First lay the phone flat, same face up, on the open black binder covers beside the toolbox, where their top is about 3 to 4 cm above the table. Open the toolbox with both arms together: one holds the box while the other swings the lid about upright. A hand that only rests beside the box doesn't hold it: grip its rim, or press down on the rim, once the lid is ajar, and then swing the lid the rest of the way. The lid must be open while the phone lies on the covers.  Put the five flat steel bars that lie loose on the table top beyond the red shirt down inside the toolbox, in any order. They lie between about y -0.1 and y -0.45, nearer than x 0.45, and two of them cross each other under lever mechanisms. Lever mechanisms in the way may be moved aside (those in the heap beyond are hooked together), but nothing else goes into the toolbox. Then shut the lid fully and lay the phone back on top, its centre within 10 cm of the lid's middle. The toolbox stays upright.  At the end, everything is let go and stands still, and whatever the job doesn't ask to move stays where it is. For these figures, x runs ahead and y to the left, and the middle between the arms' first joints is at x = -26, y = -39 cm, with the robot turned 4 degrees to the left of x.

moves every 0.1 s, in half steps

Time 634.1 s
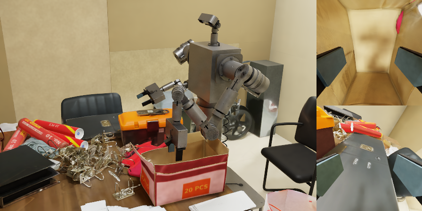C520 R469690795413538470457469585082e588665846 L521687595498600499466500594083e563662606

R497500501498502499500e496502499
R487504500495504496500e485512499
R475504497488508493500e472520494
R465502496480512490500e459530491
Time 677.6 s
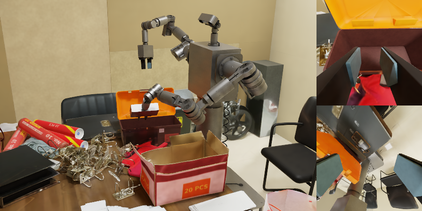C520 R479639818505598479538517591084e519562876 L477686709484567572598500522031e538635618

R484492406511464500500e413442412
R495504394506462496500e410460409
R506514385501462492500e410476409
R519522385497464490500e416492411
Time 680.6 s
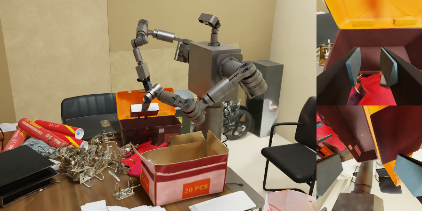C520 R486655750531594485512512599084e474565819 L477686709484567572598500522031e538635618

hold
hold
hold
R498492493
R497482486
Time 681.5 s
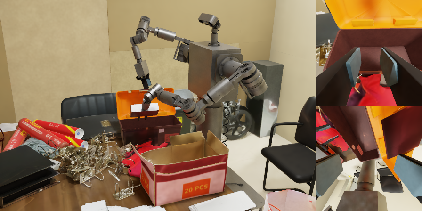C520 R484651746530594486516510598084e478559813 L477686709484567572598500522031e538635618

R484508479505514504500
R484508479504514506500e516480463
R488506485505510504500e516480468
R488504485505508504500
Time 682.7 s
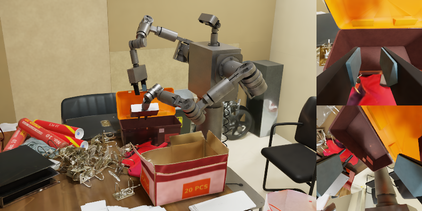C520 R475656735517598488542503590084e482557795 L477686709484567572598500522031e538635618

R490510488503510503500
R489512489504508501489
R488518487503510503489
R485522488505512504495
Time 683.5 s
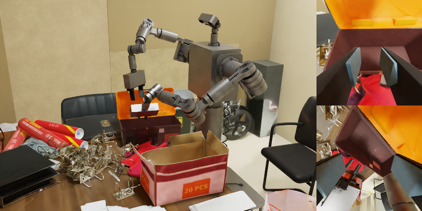C520 R469664730512599491556500583070e483561785 L477686709484567572598500522031e538635618

R489522494503510503486
R489524494503510503494
R489524494503510503500
R488524493503508503500
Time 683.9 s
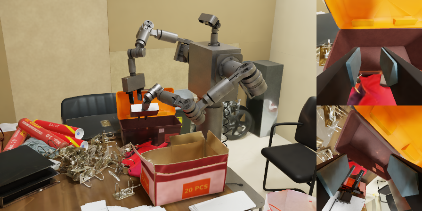C520 R467669728509599493562500578062e483564782 L477686709484567572598500522031e538635618

R488524493503508503500
R493516495502506501500
R495516496502506501486
R491520495503508503486
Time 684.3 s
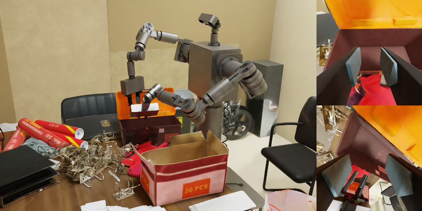C520 R465673727507600495566499575052e483567779 L477686709484567572598500522031e538635618

R491520495503508503493
R491518495504508501500
R493518497504506501500
R495516496501506503500
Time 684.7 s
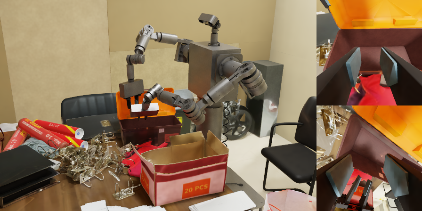C520 R463676726505600496570499571049e483569775 L477686709484567572598500522031e538635618

R494514498
R494512498502504501500
R494512498
R497510497502504501500
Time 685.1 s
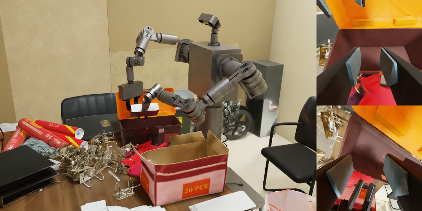C520 R461679726504600497573499569049e483572774 L477686709484567572598500522031e538635618

R496508499501504503492
R496508499501502503492
R496508499502502501500e492512504
R499508497e490512503
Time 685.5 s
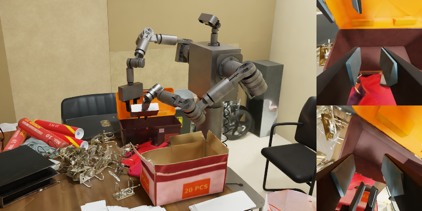C520 R461681725502600498573500568042e483573772 L477686709484567572598500522031e538635618

R499506497500504500500
R496504499
R498506499
R498506499
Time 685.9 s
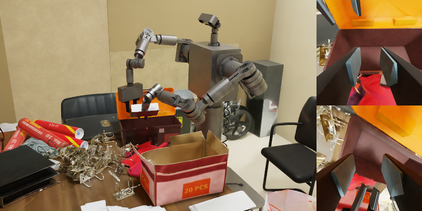C520 R460682725502600498575499566042e483574772 L477686709484567572598500522031e538635618

R498504499502502501500
R498504499
R499504497500502500500
R498504499
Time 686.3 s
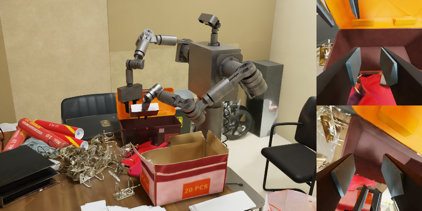C520 R460682725502600498576500565042e483575772 L477686709484567572598500522031e538635618

R498506499500502500500
R498506499
R498504499502502501500
R498504499
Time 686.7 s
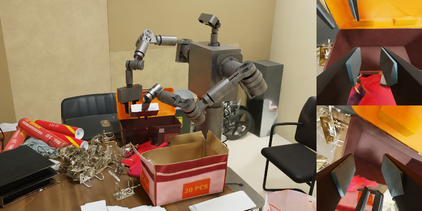C520 R459684724502600499577499564042e482576771 L477686709484567572598500522031e538635618

Re491508507
Re490506509
hold
hold
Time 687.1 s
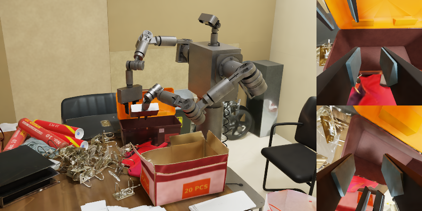C520 R459684724501600499577500564042e482577771 L477686709484567572598500522031e538635617

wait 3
L501502496e501502496
L498508489499494497500e504504495
L494518476494488493500e505506493
L494526466491486490500e505508491
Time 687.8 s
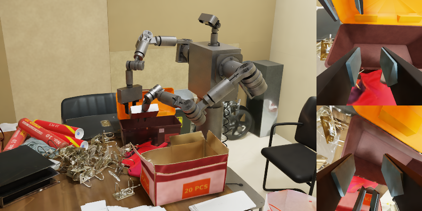C520 R459684724501600499577500564042e482577771 L476688706482570569596498527031e539636616

L492532459490482488500e509510488
L489538449488476487500e510514485
L488540440488470487500e513516481
L488542434488468487500e515518478
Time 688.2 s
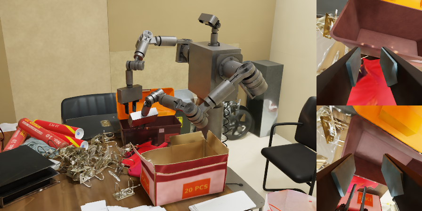C520 R459684724501600499577500564042e482577771 L474695695478577560590492544031e540639614

L488542429487466489500e516518480
L486542422486460491500e517520478
L483538419486458491500e518518481
L486534418488458491500e516516480
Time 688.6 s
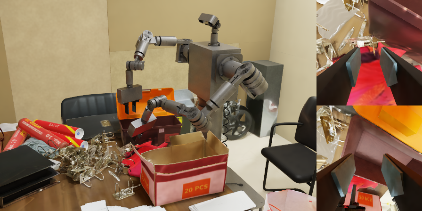C520 R459684724501600499577500564042e482577771 L470705676467585541569492572031e544643609

L486528418489458496500e518516479
L486524418490456498500e518516479
L486520422494458500500e518514481
L489514427495462502500e518512481
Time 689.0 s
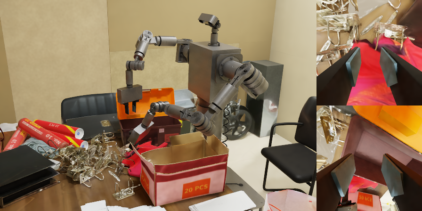C520 R459684724501600499577500564042e482577771 L466709659458587523542496591031e548647605

L491510433495464502500e516512485
L493506444497466503500e513510488
L493502450498472506500e513508488
L496502460498478506500e511506489
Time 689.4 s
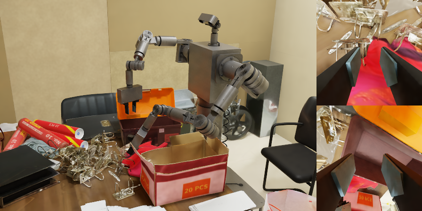C520 R459684724501600499577500564042e482577771 L464710647451586510519499598031e551649602

L496500471499484504500e507504494
L499500485499492502500e501500496
L500500494e501498498
hold
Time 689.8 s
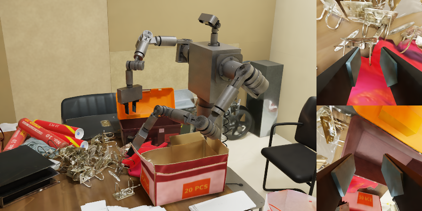C520 R459684724501600499577500564042e482577771 L464710644449586507514500599031e552650602

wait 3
L493518502e499504508
L483554504e497514525
L481580506e496520533
L488568504501502498500e498514527
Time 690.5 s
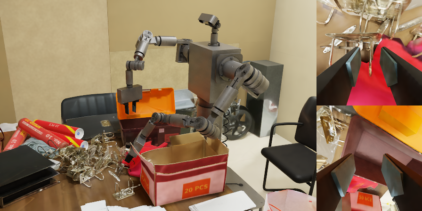C520 R459684724501600499577500564042e482577771 L461721644449586507514500599031e552653606

L497530503e498504510
L502504501
hold
hold
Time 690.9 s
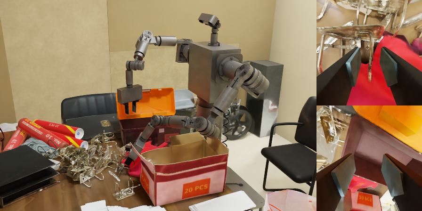C520 R459684724501600499577500564042e482577771 L461724645449586507514500599031e552653607

hold
hold
L500500500500500500470
L500500500500500500470
L500500500500500500485
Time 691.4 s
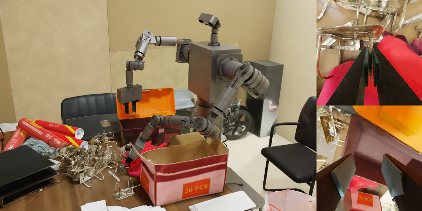C520 R459684724501600499577500564042e482577771 L461724645449586507514500599005e552653607

hold
hold
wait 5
L499494502e495496502
L499476508500498494496e483482506
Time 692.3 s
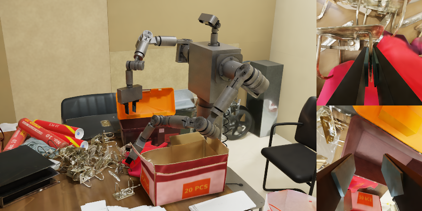C520 R459684724501600499577500564042e482577771 L461723645451587507514500599005e551652608

L502452518501496485496e465462513
L505426532501496479496e455444517
L519410541501498475496e449430524
L532396550500502472496e450420524
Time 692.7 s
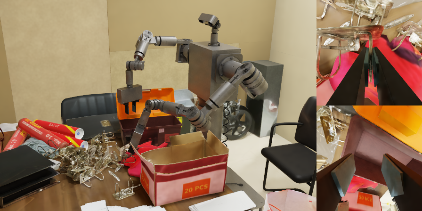C520 R459684724501600499577500564042e482577771 L466708651468594506511497599005e542640611

L549390552496508471496e453414528
L560388550494512470496e459412530
L567394544493516472496e468416529
L565410533491516478496e476430523
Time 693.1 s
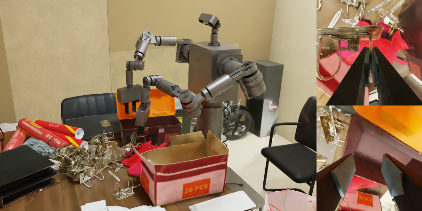C520 R459684724501600499577500564042e482577771 L480686661490599503519498598005e534623617

L551428523491514484496e484444520
L531456514495508490496e491464512
L511484506e497484503
hold
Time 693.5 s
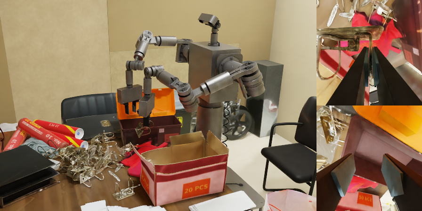C520 R459684724501600499577500564042e482577771 L486678664497600501524500597005e532617620

hold
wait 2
L513518500502496494496e503512499
L551562506505484476496e508542501
L601612514508472456496e515576506
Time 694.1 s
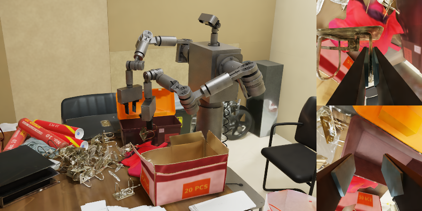C520 R459684724501600499577500564042e482577771 L493687665509600504516494599005e534624621

L646640526508464443496e528604506
L681646535504458431496e541618511
L693628542500460430496e549614518
L685598541497466435496e553602518
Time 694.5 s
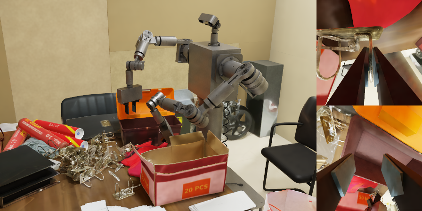C520 R459684724501600499577500564042e482577771 L531715673552584515482493598005e542646623

L651566535496476447496e548578516
L596536523497486467496e531546509
L535512509499494487496e511514504
L507502503
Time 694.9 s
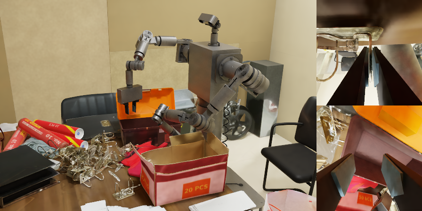C520 R459684724501600499577500564042e482577771 L548721677567572520472500596005e548655625

hold
hold
hold
L500500500500500500527
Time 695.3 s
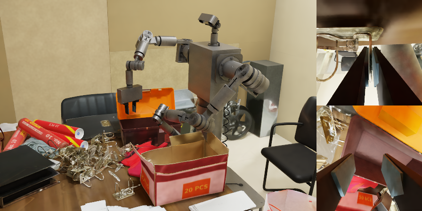C520 R459684724501600499577500564042e482577771 L548721677567571520472500596010e548655625

L500500500500500500527
L500500500500500500515
hold
hold
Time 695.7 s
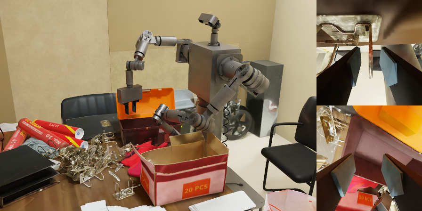C520 R459684724501600499577500564042e482577771 L548721677567571520472500596031e547654625

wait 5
L481494495502504507500e495492496
L430476482503512527500e476466489
L367448468504522546500e458432482
L323414460505532562500e447404482
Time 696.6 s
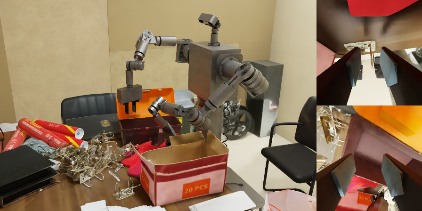C520 R459684724501600499577500564042e482577771 L534717672555582515481495598031e543648623

L306382460501538571500e448386480
L313358464497542571500e455380483
L338352470492540563500e466384489
L379368481492532550500e479404492
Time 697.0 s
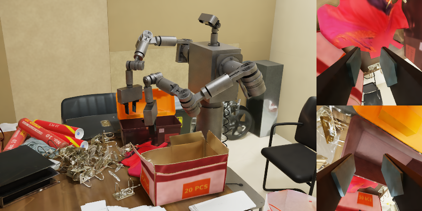C520 R459684724501600499577500564042e482577771 L492685664506600503518496598031e533623620

L435416491495518530500e489442494
L474466497498506512500e496474499
L496494499
hold
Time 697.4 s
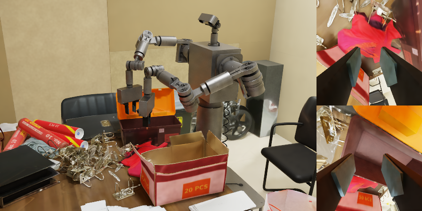C520 R459684724501600499577500564042e482577771 L486678664497600502524499597031e532617620

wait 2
L491506501501500503500e499504502
L472522500504498508500e503516497
L449542500509494516500e507532492
L431560496512492526500e514548486
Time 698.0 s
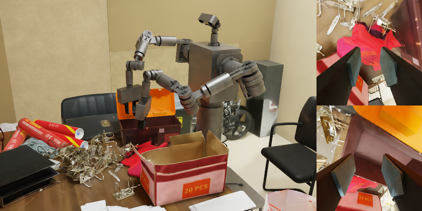C520 R459684724501600499577500564042e482577771 L479682665489599505522497597031e533620619

L421570490510494529500e519560484
L416574484510496531500e523562485
L420576479508498535500e528568483
L436574478506502534500e532568482
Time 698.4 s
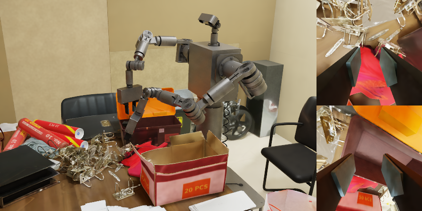C520 R459684724501600499577500564042e482577771 L458698661460591513521495598031e539635615

L447570482505506532500e533564485
L463560486500508528500e532556488
L476550491500508523500e529548491
L489538496500508517500e522534491
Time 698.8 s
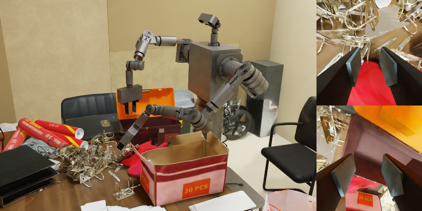C520 R459684724501600499577500564042e482577771 L450709659443580517527499596031e545647613

L497524497499506508500e515518495
L500510500e503504497
hold
hold
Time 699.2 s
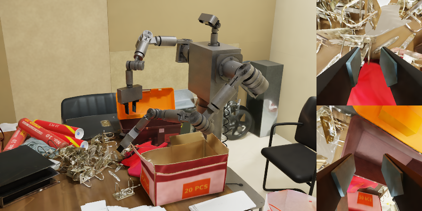C520 R459684724501600499577500564042e482577771 L450712659441579518529500596031e546649613

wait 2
L496516500e499504508
L488552504500502500500e496508528
L485574507e492508544
L490562503e493506536
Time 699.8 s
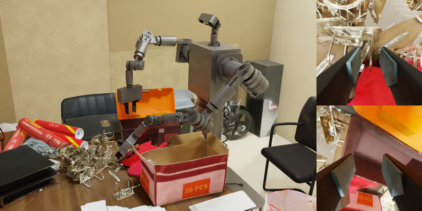C520 R459684724501600499577500564042e482577771 L447722659441579518530500595031e546650618

L497526501e496502516
L499504502
hold
hold
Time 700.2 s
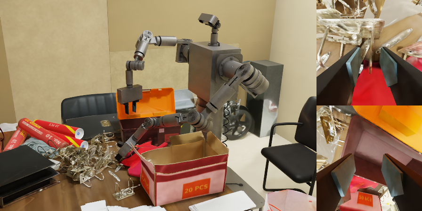C520 R459684724501600499577500564042e482577771 L447724659442579518530500596031e545650620

hold
hold
L500500500500502500470
L500500500500502500470
L501500498500500500485
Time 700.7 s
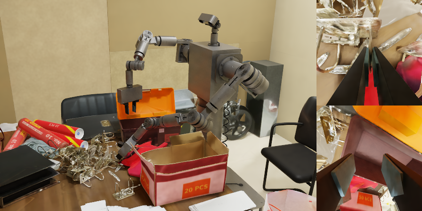C520 R459684724501600499577500564042e482577771 L447724659442579519531500595005e545650620

L500500500
hold
hold
L502490501
L503480499
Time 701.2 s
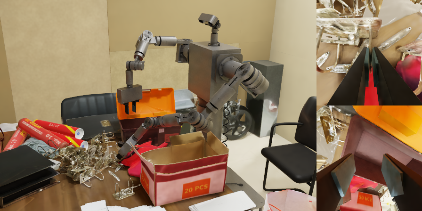C520 R459684724501600499577500564042e482577771 L447723659442579519531500595005e546651620

L508478496
L513478494e522526491
L510478497e522530499
L507476503
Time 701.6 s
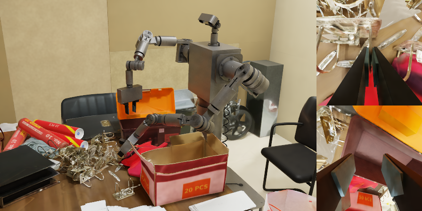C520 R459684724501600499577500564042e482577771 L450719658442579519531500595005e549654618

L506472500
L503482499
L500496500e510518514
Le509518516
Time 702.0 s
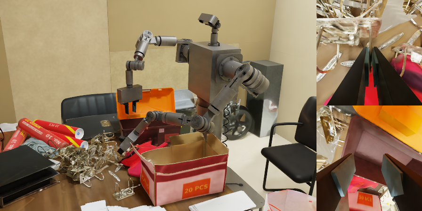C520 R459684724501600499577500564042e482577771 L449715657442579518530501595005e549655617

L502502505
hold
hold
hold
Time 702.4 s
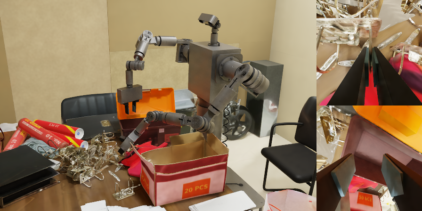C520 R459684724501600499577500564042e482577771 L450716658442579519531500595005e550655618

hold
L502496501501498498497e498498499
L506490507505494491497e491488501
L516480514510490485497e480476501
L526468522511486476497e472464500
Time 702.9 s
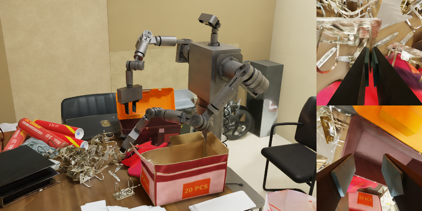C520 R459684724501600499577500564042e482577771 L453713660449584519524492597005e547652618

L538460529512484468497e466452505
L553452537511484464497e464444504
L569442538509484459497e462436505
L583434535503486456497e464430506
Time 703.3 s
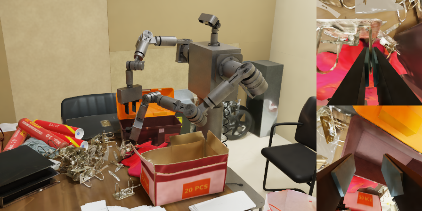C520 R459684724501600499577500564042e482577771 L467703667474594521507480598005e540640619

L593428530497490456497e467428507
L604428519493492457497e471430509
L607426510489492460497e478432507
L603424500484496462497e481434510
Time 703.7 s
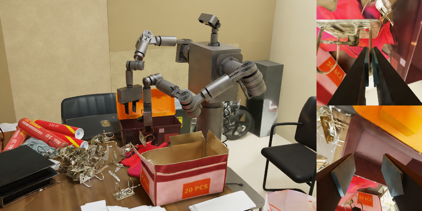C520 R459684724501600499577500564042e482577771 L491688671506599514494487599005e534625620

L589430490482500468497e484440513
L573442487484500475497e490452509
L552456487487500484497e493464506
L531472492491500490497e496478505
